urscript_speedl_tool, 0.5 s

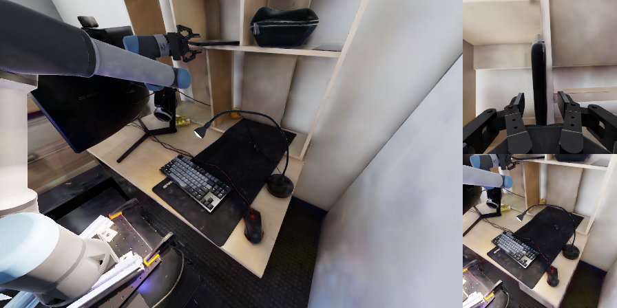R -157 59 868, 78 0 62, 0 100 0, 44. Camera 554, 0 65 76, 100 0 0

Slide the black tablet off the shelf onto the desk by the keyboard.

speedl(in_tool([0.001, 0.001, 0.000, 0.00, 0.00, 0.00]), a=5)
rq_move(242)
